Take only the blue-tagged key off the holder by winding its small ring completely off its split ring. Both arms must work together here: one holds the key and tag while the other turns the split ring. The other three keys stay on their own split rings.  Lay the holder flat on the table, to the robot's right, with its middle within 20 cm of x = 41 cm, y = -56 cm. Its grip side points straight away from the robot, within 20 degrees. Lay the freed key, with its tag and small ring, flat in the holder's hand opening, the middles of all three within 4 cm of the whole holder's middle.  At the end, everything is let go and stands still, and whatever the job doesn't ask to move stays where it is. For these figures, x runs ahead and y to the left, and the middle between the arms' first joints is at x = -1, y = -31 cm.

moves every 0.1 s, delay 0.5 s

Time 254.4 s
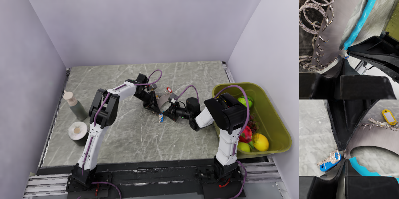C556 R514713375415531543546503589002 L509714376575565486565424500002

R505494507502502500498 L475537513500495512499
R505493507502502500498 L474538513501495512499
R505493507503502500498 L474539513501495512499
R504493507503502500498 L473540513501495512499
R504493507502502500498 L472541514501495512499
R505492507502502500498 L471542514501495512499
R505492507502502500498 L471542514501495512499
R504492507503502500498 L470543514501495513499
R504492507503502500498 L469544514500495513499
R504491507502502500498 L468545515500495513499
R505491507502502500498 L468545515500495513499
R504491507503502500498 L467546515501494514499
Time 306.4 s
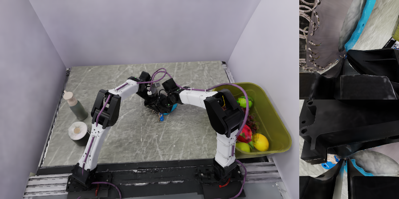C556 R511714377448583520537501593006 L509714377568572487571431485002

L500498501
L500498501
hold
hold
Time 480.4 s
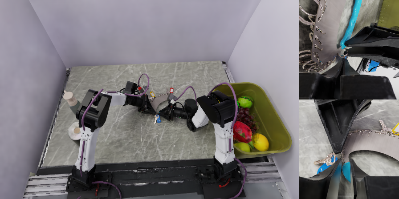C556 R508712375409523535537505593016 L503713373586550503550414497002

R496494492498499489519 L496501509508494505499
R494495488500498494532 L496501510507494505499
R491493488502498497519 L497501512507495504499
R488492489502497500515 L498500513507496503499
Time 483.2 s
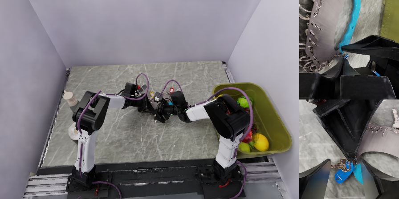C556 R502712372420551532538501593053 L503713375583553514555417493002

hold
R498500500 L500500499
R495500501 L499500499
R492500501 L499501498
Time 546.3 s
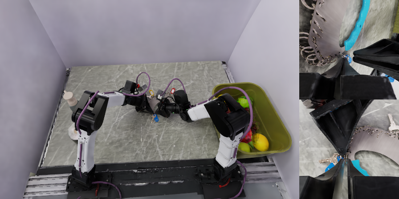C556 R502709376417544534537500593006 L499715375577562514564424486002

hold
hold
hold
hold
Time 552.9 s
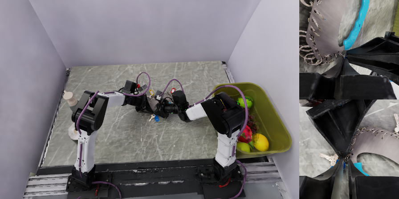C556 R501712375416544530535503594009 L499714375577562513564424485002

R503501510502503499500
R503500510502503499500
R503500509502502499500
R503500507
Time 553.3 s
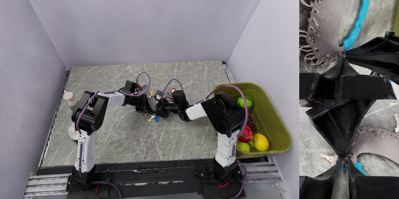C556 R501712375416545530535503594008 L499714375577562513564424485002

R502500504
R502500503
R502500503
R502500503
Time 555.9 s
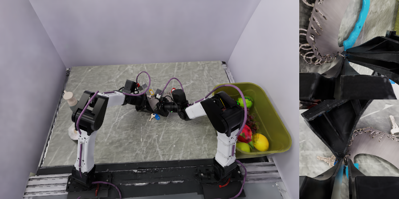C556 R501712378416544532536502593008 L499714377576563515565425485002

R502504497 L500503499
R502504496 L500503499498502499499
R502504496 L500504498498502499499
R502504496 L500504498498502498499
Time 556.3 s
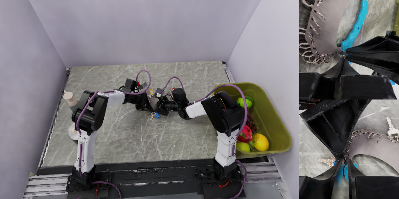C556 R501711379416543533537501593008 L499713378576564516565426485002

R502505496 L500504498498502498499
R502505496 L501504497
R501504496 L501503497
R501503496 L500502498
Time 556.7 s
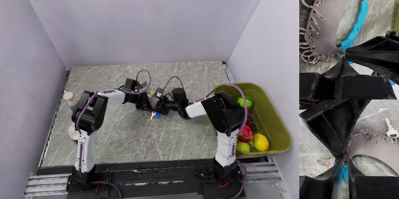C556 R501710380416543533537500593008 L499713378575564516566426485002

R500502497 L500501498
R500502497 L500501498
R500502497 L500501498
R500502497 L500501498
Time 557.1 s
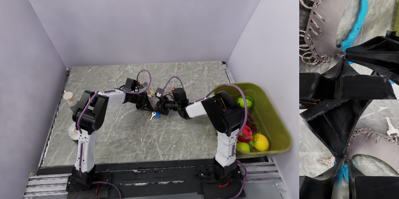C556 R501711380416544533537501593008 L499713378576563514565425485002

R500502497 L500501498
R500502497 L500501498
R500502497 L500501498
R500502497 L499501498
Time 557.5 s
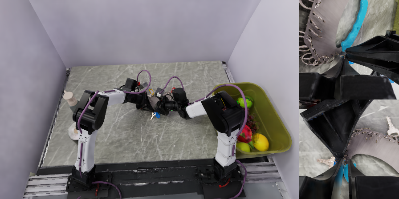C556 R501711380416544533537501593008 L499713378577563514564425485002

R500502497 L500501498
R500502497 L499501498
R500502497 L500501498
R500502497
R501502497
R500502497
R500502497
R500502497
R500502497499500500495
R501502497499500500495
R501502497499500500495
R501502498 L499501499
R501502498
R501502498
R501502498499501500504 L499501499
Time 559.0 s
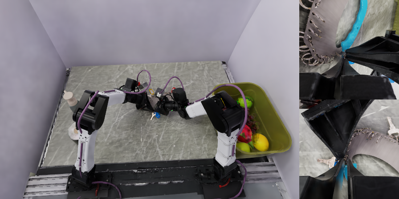C556 R501711379416544532536501593004 L499713378577563514564425484002

R501502498
R501502498
R501502498
R501502498
R501502498
R502502497 L499501499
R502502497 L498501499
R503502497 L497501500
R503502497 L496501500
R503502497 L495502501
R504502497 L494502502
R505502497 L494502502
R505502497 L493502503
R506502497 L493502504
R506502497 L492502505
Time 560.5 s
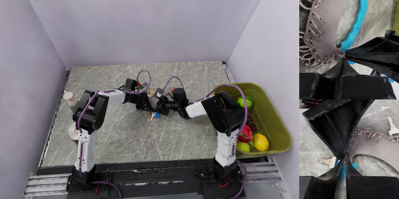C556 R501711379416544531536501593004 L499713378577562513564425485002

R507502497 L491501505
R507502498 L491502506
R508502498 L491501507
R508502498 L491502507502498502499
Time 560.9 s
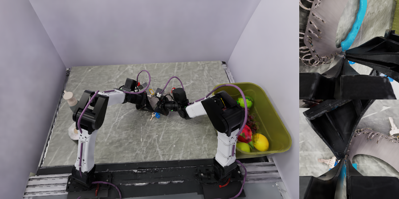C556 R501711379415544531535502594004 L499713378578562513563424485002

R508502499 L491501507502498502499
R508503499 L491502508502498502499
R508502499 L491502507502498502499
R508503499 L491502507502498502499
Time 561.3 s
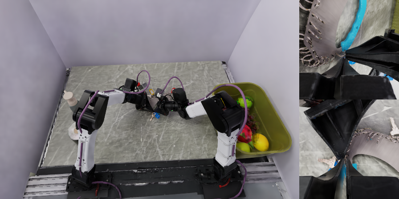C556 R501711378415543530534502594004 L499713377578561512562423485002

R508502499 L491502508502498502499
R508502499 L491502507502498502499
R509502499 L490502508502498502499
R509502498 L490502508502498502499
R510502498 L488503509501498503499
R511501498 L488503510502498503499
R511501498500503499500 L487502511502497503499
R512501498500503499500 L486502513502497503499
R512501498500503499500 L485502514503497503499
R513501498500503498500 L485503516503496503499
R514500499501503498500 L484503517503496503499
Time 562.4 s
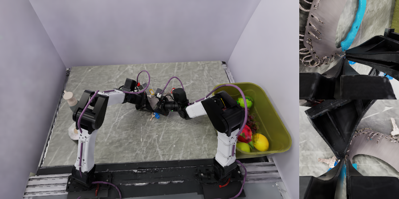C556 R501711378415543530534502594004 L499713377579561511562423484002

R514500499501504498500 L483503518504496504499
R515500499501504498500 L482503519504495504499
R515501499500504498500 L481504520504495505499
R516501499500504498500 L480505522504494505499
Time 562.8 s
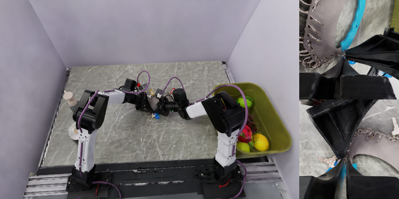C556 R501711377414543529533503594004 L499713376580560509561422484002

R516501499500504498500 L479505523505494506499
R517501499500504498500 L478506523505494506499
R517502499500504498500 L477506524505493506499
R517502499500504498500 L476507525506493507499
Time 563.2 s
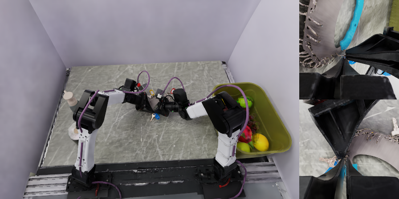C556 R501710376414543529533503594004 L499713376581559507559421484002

R516503500500504498500 L477507525506493507499
R516503500500504498500 L477508525506492507499
R516504500499504498500 L477508525506492507499
R516504500499504498500 L477508526506492507499
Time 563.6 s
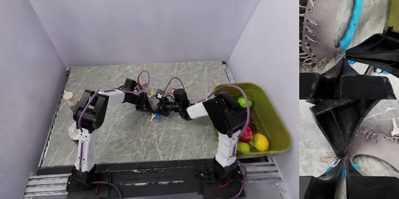C556 R501710376414542529533502594004 L499712375581558506558420484002

R517504500499504498500 L477508525505492507499
R516504500499504498500 L477508525505492508499
R516504501499505498500 L477508525506492508499
R516504501499505498500 L477508526506492508499
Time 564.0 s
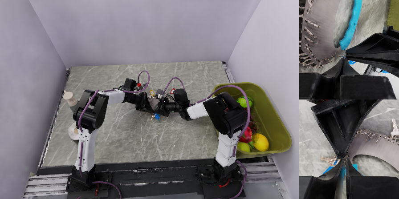C556 R501710376414542529532502595004 L499712375582557505558420484002

R516504501499505498507 L477508526506492508499
R516504501499505498500 L477508526506492508499
R516504500499505498500 L477508525506492508499
R517504500499505498500 L477508526506492508499
R517504500499505498500 L477509526506492508499
R516504500499505498500 L477509525506492508499
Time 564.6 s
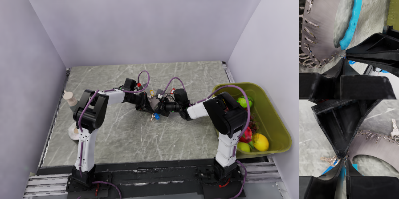C556 R501709376414542529532502595004 L499712375582558505557420484002

R516504500499505497500 L477509525506492507499
R516504501499505497500 L477508526506492507499
R516504501499505497500 L477508525506492508499
R516504501499505497500 L477509525506492508499
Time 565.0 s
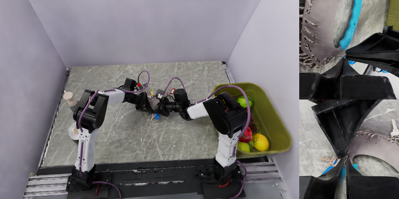C556 R501709376414542529532502595004 L499712375582558505558420484002

R517504501499505497500 L477509526506492508499
R517504501499505497500 L477509526506492508499
R516504501499505497500 L477508526506492508499
R516504501499505498500 L477509525506492508499
R516504501499505497500 L477509526506492508499
R516503501499505497500 L477510525506492508499
R516503501499505497500 L478511525507492508499
R516502501499505497500 L479512524507492508499
R516501501499505497500 L479513523506492508499
R516500501499505497500 L480514522506491508499
R515500501499505498500 L480516522506491508499
R515500502499505498500 L480517522506491508499
R514499502499505498500 L481518521506491509499
R514497502499505498500 L482518521506491509499
R513496503499505498500 L482519520505491509499
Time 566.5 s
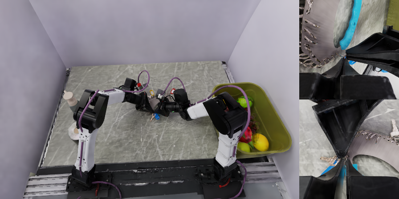C556 R501709376414542529532502595004 L499712375582557504557419484002

R513495503500505498500 L483520520505491509499
R512494504500505499500 L484521520506491509499
R511494504501504499500 L483520520506491509499
R511494505501504499500 L483519521506491509499
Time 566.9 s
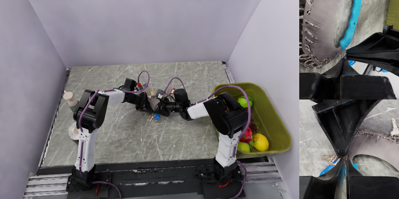C556 R502710375414543528532502595004 L499712375582557505557419484002

R510493505501504499500 L483519521506491509499
R510493505502504499500 L483518521506491509499
R510493505502504499500 L483518521506491509499
R510493506502505499500 L483518521506492510499
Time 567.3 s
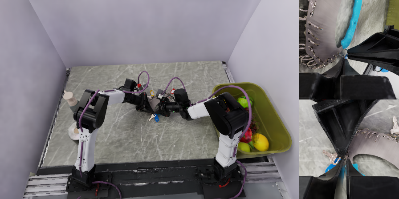C556 R502710375415544528533503595004 L499713375582556505556419484002

R510493506502505499500 L483517521506492510499
R510493506502505500500 L483517521506492510499
R510492506502505500500 L482518522506492510499
R511492506502505500500 L482518523506492510499
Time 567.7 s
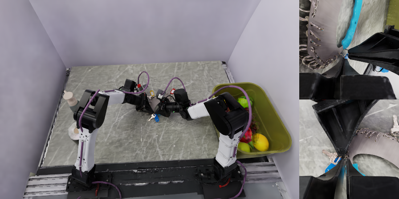C556 R502710375415544528532503595004 L499713375583556505556419484002

R511492506502505500500 L481519523506492510499
R512491506502505500500 L480519524506492510499
R512491506502505500500 L479520525506491510499
R512490506502505500500 L478520526507491510499
R513490506502504500500 L477520527507491510499
R513490506502504500500 L476520528507491510499
R513490506503504500500 L475521529507491510499
R513489506503504500500 L474521530507491511499
R513489506503504500500 L473522530507491511499
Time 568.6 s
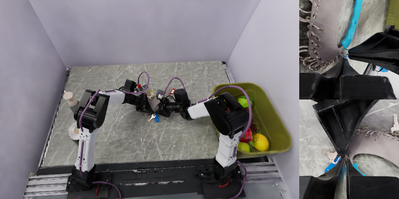C556 R503710375415545527533504594004 L500714374583556504556418485002

R513489506503504500500 L472522531507490512499
R513489505503504500500 L470523531507490512499
R512489505503504500500 L469524532507489513499
R513489505503504500500 L468524533507489513499
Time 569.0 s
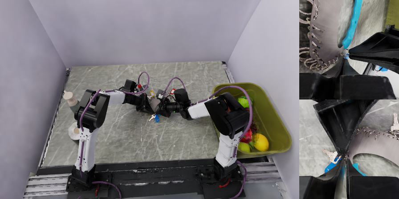C556 R503710375415545527533504594004 L500714374584555503554418485002

R513489504502504500500 L468525533508489513499
R513490504502504500500 L468526533508489514499
R513490504502504500500 L467526533508488514499
R513491505502504501500 L467526533508488514499
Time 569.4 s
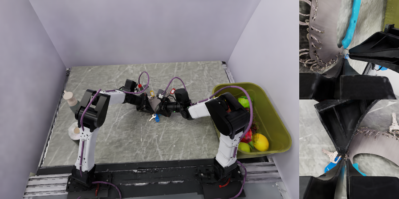C556 R503710375415545528533504594004 L500713375585553502553417484002

R512491504502504501500 L467526533508488515499
R512491504502504501500 L467527532507488515499
R513491504502504500500 L467527532507488515499
R512491504502504500500 L467526533508488515499
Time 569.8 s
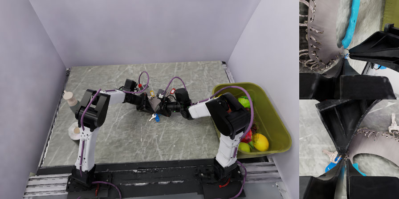C556 R504709375415545528533503594004 L500713375585552501552416483002

R512491504502504500500 L467526533508488515499
R512491504502504501500 L467526533508488515499
R512491504502504501500 L467526533508488515499
R513491504503504502500 L466527534508488515499
R513491504503504503500 L466527535508488515499
R513491504504504505500 L465528535508487515499
R513491504504504506500 L463528536508487515499
R513491504503504506500 L462528537508487515499
R513492504503505506500 L461529537508487515499
R512493504502505507500 L460530539508487516499
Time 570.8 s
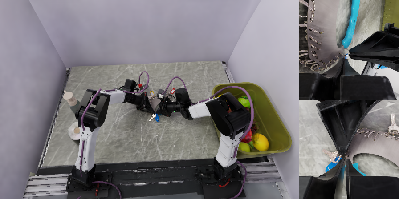C556 R504709375415544528533503594004 L500713375585552501551416483002

R512494504502504507500 L459532539508486516499
R512495504502504507500 L458533539508486517499
R512496504501504507500 L456534540508485518499
R512497503501504507500 L456535540508485518499
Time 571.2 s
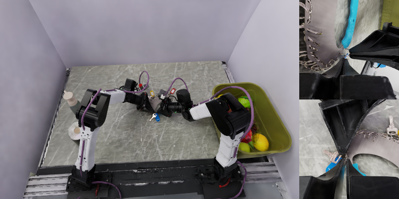C556 R504708375413540529532501595004 L501712375586550500549415483002

R512497503501504508500 L456536541509485518499
R512498502501504508500 L455536541509485518499
R512497502501503508500 L455536542509485519499
R512497502501503507500 L455536542509485519499
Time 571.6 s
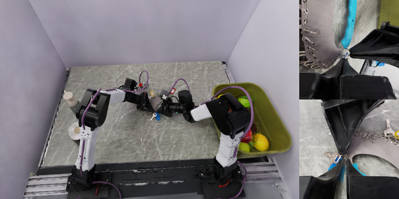C556 R505707375412535531533500594004 L501712376587549499548414483002

R504494498501500509507 L463529540510488516499
R489491488502495509500 L482520531513493513499
R484490485501493508500 L491519526513496512499
R483489484501492507507 L492519525513495512499
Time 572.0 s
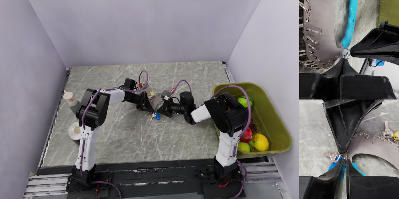C556 R507708377412532535536499593001 L497714377586552500551415486002

R483488485500492507500 L493519525513495512499
R484489484500492506500 L493519525513495512499
R485491485500492506500 L492519525513495512499
R487493487500493504500 L492518525513495512499
